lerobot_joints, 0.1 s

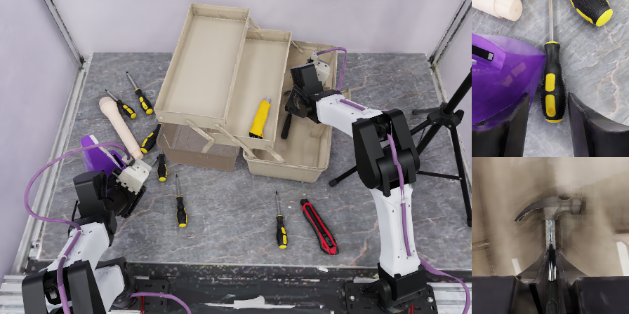R joints 21 131 94 -9 14 36, 541 -112 27, 71 4 -70, -24 -93 -29, 8. L joints 16 58 11 5 22 44, 256 333 32, 77 -18 -62, -46 -82 -33, 38. Camera -169 17 962, 50 3 -87, 2 -100 -3
{"right_j1.pos": 20.9, "right_j2.pos": 131.2, "right_j3.pos": 94.3, "right_j4.pos": -9.0, "right_j5.pos": 13.9, "right_j6.pos": 36.2, "right_grip.pos": 10, "left_j1.pos": 15.8, "left_j2.pos": 58.2, "left_j3.pos": 11.1, "left_j4.pos": 5.3, "left_j5.pos": 22.2, "left_j6.pos": 44.1, "left_grip.pos": 43}

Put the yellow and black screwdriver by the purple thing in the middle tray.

{"right_j1.pos": 20.7, "right_j2.pos": 131.0, "right_j3.pos": 94.3, "right_j4.pos": -9.2, "right_j5.pos": 13.5, "right_j6.pos": 35.9, "right_grip.pos": 0, "left_j1.pos": 15.6, "left_j2.pos": 58.4, "left_j3.pos": 9.1, "left_j4.pos": 7.6, "left_j5.pos": 21.8, "left_j6.pos": 42.9, "left_grip.pos": 42}
